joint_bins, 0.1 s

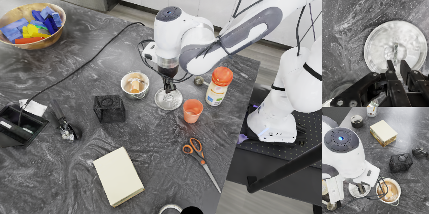R joints 8 -9 1 -140 -1 130 -24, 456 67 64, -1 -3 -100, -54 84 -2, 16. Camera 344 576 737, 14 -52 -84, -96 -27 0

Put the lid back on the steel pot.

128 128 128 128 128 128 128 47
